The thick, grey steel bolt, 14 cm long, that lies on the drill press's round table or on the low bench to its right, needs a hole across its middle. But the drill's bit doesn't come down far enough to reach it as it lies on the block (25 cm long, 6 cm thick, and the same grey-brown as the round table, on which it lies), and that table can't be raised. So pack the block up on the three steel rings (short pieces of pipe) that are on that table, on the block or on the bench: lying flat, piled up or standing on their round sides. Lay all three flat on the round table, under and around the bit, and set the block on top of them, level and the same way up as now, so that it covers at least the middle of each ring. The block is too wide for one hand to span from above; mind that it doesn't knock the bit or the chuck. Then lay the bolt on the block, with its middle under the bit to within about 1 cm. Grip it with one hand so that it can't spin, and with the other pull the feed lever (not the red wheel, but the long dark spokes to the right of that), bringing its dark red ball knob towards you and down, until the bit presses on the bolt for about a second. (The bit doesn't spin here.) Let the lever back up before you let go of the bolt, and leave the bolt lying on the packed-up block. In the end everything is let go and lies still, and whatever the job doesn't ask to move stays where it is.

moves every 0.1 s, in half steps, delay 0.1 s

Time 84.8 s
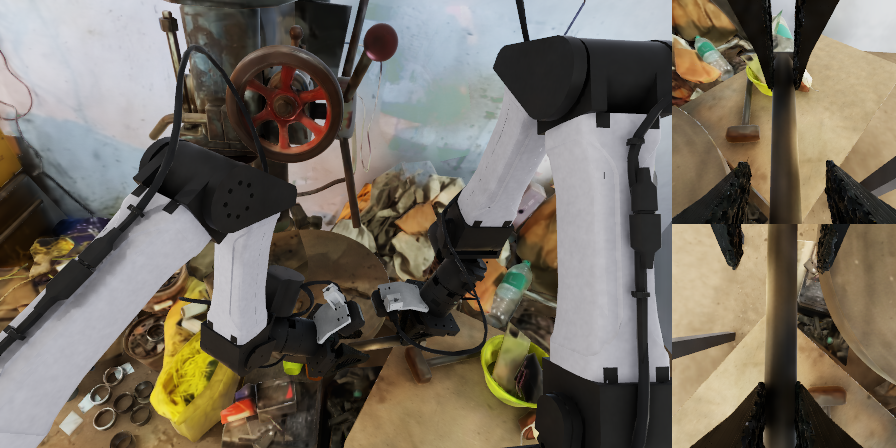C540 R538641340464593492481501598018 L521641336589544516518498402046

hold
hold
hold
L500500500500500500460
L500500500500500500460
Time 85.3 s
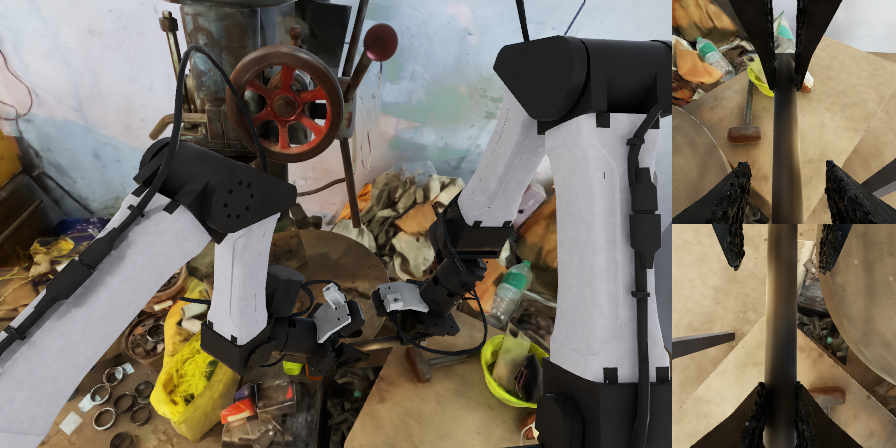C540 R538641340464593492481501598018 L522641336589543516518499402025

L500500500500500500475
L500500498500502500485
L500500500500502500485
L500500500500500500485
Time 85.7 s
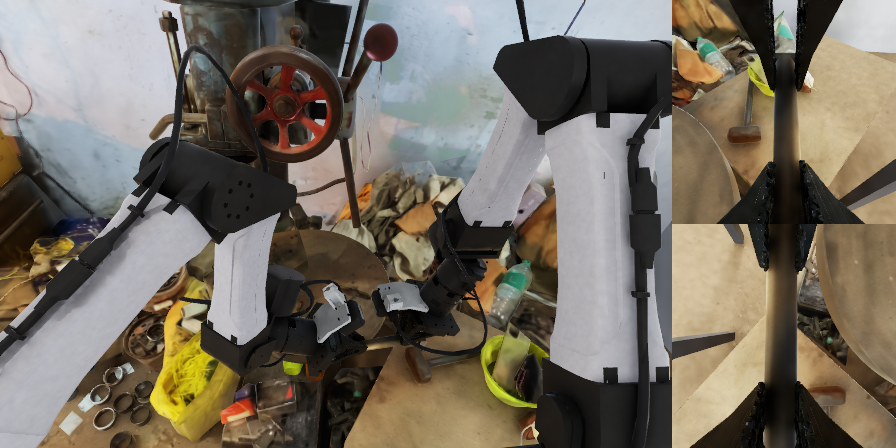C540 R538641340464593492480501598018 L522641336589543516519499402016

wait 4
R500502500500500500540
R500502500500500500540
R500500500500500500536
R500500500500500500508 L505486503
L508480506505504495490
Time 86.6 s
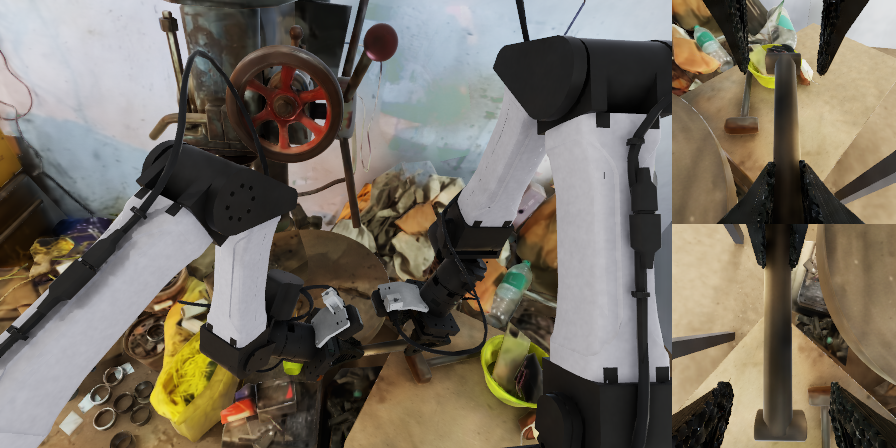C540 R538641340464593492480501598062 L520644335587546516520496402016

L510478506507504494490
L508480506507504494490
L508480506505504495490
R504498499 L508480506505504495490
R505496497498498499500 L508480506505502495490
R512490491496496499500 L508480506505502495490
R521484486494496500500 L508482506505502495490
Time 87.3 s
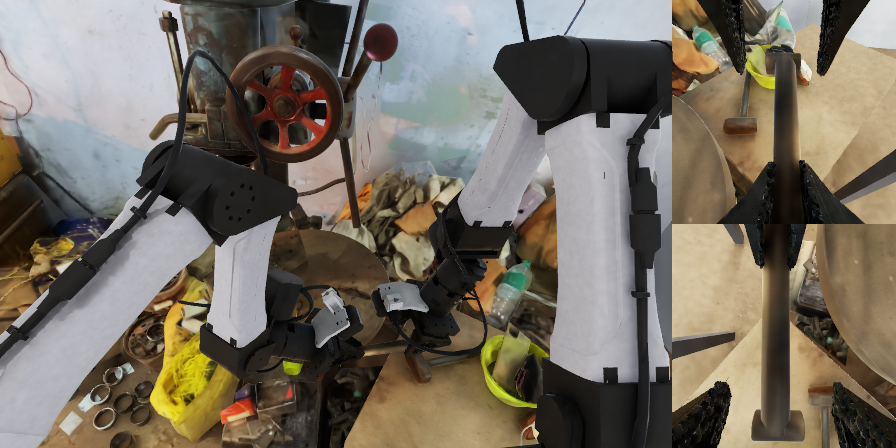C540 R538641340464593492480501598062 L520644335587546515519496402016

R537464484488500503500 L509472510509504494490
R552442485485504506500 L509462512510504491490
R549408492478520510500 L500464506509504494490
R538384497470532514500 L487470499507506496490
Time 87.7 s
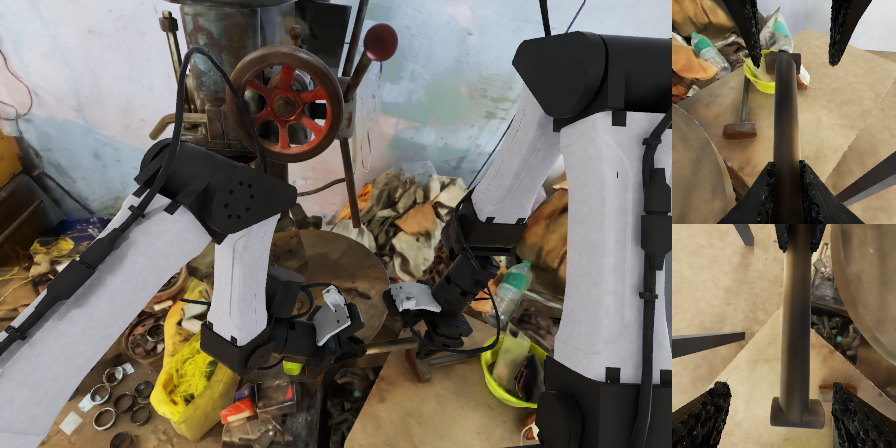C540 R545636338463592487484507598062 L522641336589543514517498401016

R505364495458550521500 L449470492500500502490
R480354486445566526500 L411470491495492505490
R464350480437576528500 L383450517493474506490
R460348479436580531500 L375436537493464506490
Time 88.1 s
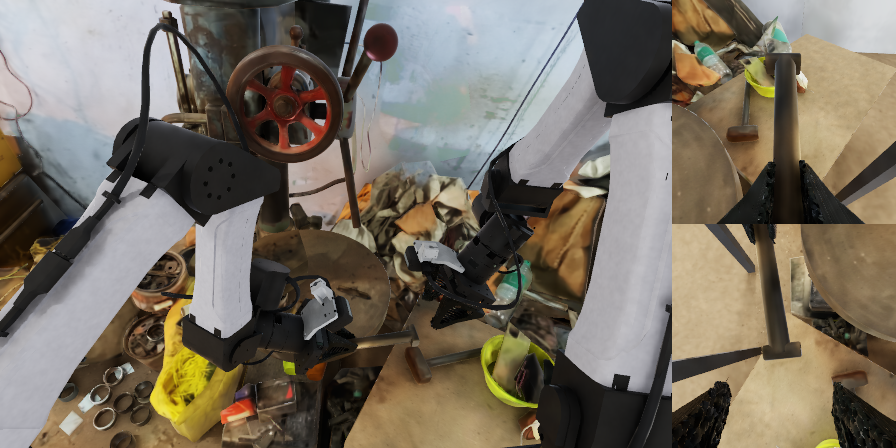C540 R546618341452586485508521597062 L512634335588543517520498402016

R461346483434582531500 L387420549492462500490
R464344486434582531500 L395416551491462496490
R467342490433582529500 L398418561494464491490
R469338491433580529500 L395424568495464487490
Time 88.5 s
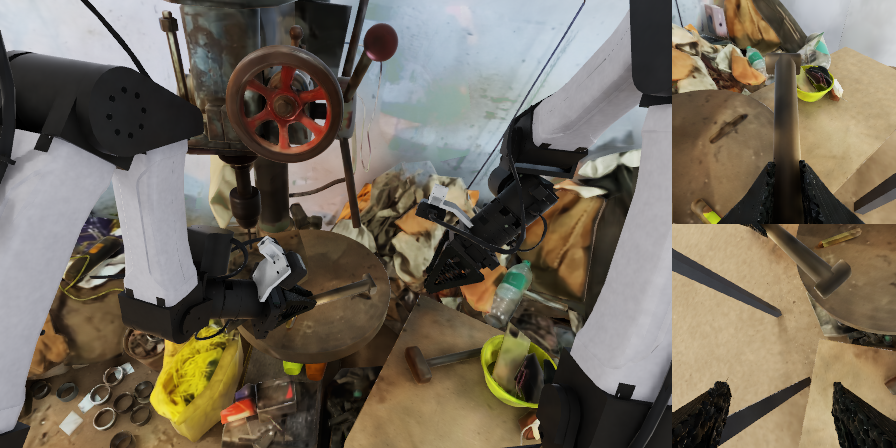C540 R541598341436575485538547580062 L495616347584538537540502408016

R474334494433580529500 L382460571499462488490
R478332495434580531500 L371492570502460491490
R483332498432580532500 L385552550489464497490
R487332499432580532500 L404594535482470501490
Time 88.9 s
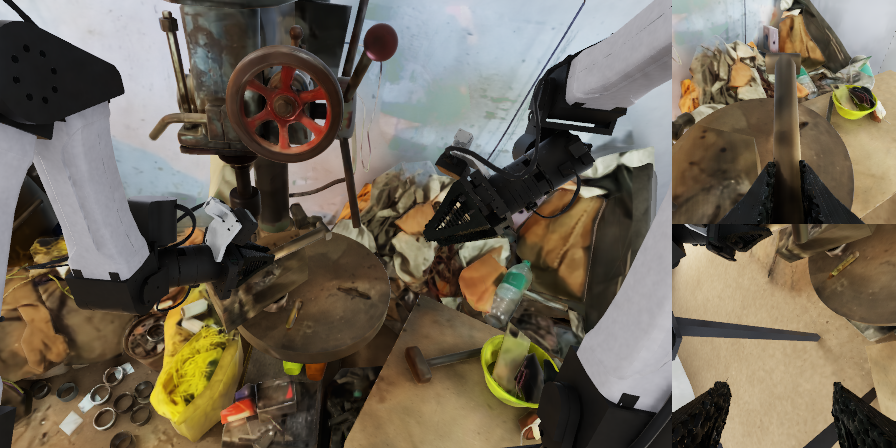C540 R539577342424565493555570546062 L475609360576531556558505419016

R493334506436580531500 L432616517472480505490
R496334509437580530500 L448614507469486508490
R496338516442580531500 L457590511473492509490
R491342523442578533500 L460580514476494510490
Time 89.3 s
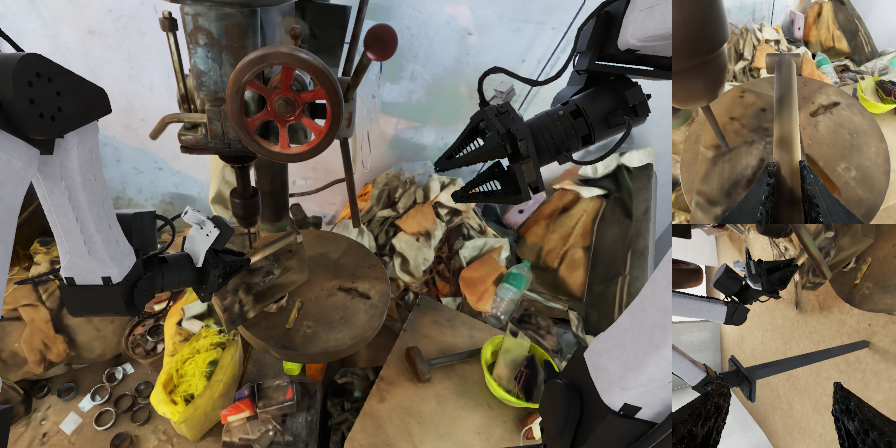C540 R539556345418556508557582505062 L467619365572536559563501423016

R483352523439578536500 L467568506478494510490
R477360524436578541500 L476560496479494505490
R468368527440578540500 L486556485480496503490
R459370535446576538500 L488550484482496502490
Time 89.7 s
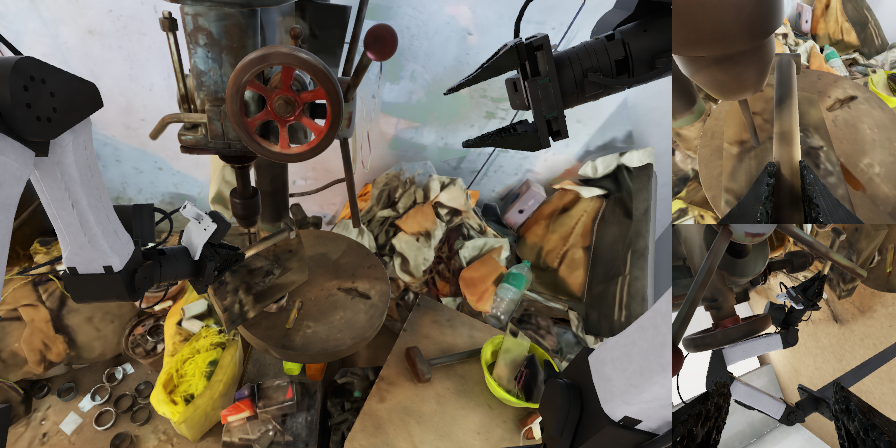C540 R536538347417550525538583460062 L465621369571538560564503423016

R450374531458566537500 L488550484482494502490
R448378530466558537500 L488550484482494502490
R459410517478540526500 L488550484482494502490
R472444505485524516500 L488550484482494502490
